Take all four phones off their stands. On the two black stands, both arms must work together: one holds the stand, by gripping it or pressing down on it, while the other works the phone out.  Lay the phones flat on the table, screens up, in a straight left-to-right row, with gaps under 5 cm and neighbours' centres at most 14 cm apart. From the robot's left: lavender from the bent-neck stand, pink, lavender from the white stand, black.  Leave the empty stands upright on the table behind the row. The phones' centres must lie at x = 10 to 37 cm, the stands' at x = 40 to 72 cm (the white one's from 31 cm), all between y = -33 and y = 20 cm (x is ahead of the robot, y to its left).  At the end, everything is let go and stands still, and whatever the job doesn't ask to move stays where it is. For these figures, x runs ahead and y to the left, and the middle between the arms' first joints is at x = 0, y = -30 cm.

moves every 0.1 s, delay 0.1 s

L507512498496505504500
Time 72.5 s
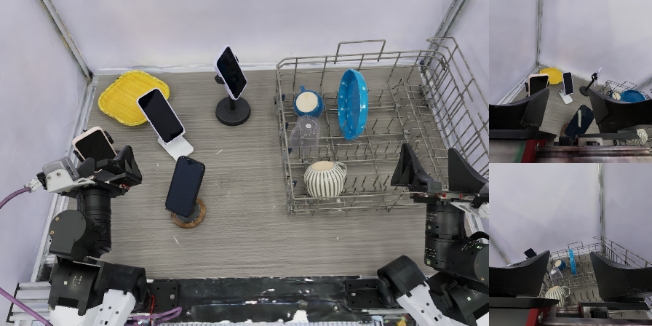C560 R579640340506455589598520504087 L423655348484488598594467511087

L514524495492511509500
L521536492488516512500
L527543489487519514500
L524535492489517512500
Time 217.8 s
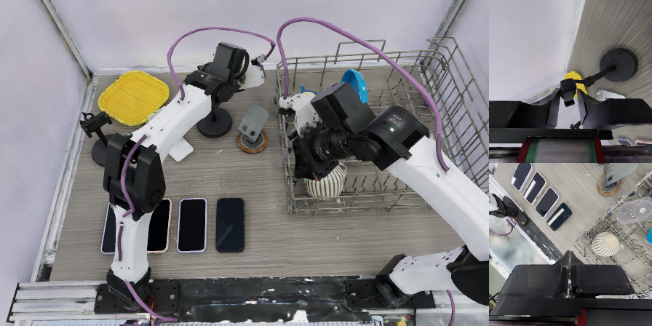C560 R520668343445579527565520573000 L468685427490560579520579443036

L500498498
L500498498
L500498498
L500498498
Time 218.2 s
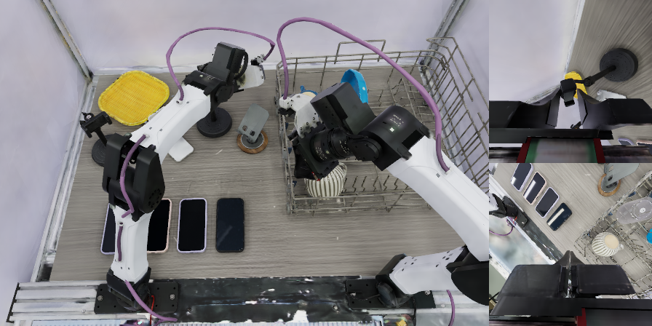C560 R520668343445579527565520573000 L468685427490560579520579442036

L501498497
L501498497
L501498498
L500498499
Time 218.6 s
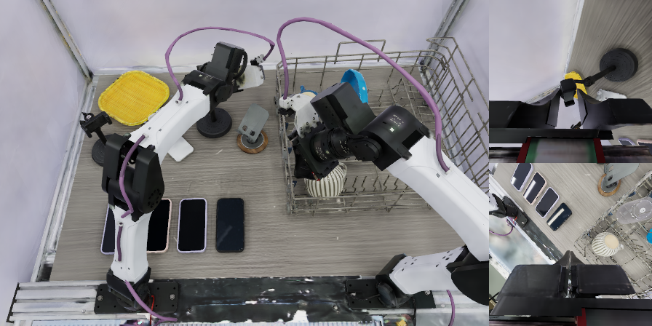C560 R520668343445579527565520573000 L468684426491561579520579442036

L499498500
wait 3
R500500500500500500540 L499499500501499500540
R500500500500500500540 L500499500501499500540
R500500500500500500540 L500499500501499500540
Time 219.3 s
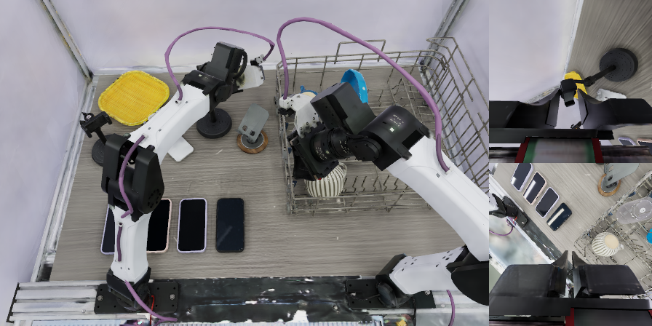C560 R520668343445579527565520573022 L468685426491561578520578441055

R500500500500500500540 L500498502501499500515
R500500500500500500540 L499499503501499500511
R500500500500500500530 L500499503502499500507
R500500500500500500509 L500498503
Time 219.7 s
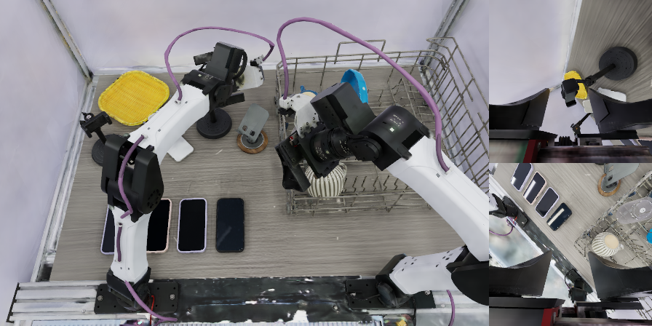C560 R520668343445579527565520573080 L467684426491562578519578440086

L501498503
L500499503
L501499503
L501500502
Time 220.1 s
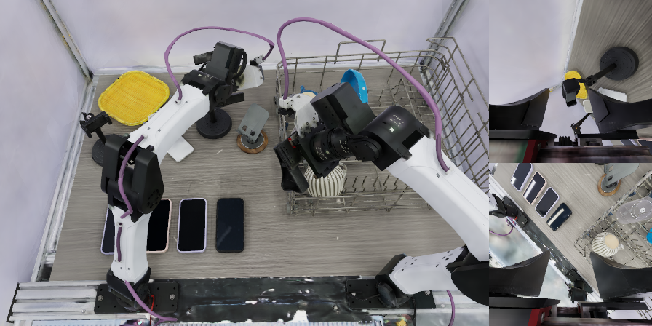C560 R520668343445579527565520573086 L467684426490561579520579441086

L501495494
L501491486500502500500
L502485476501503499500
L503479468501504499500
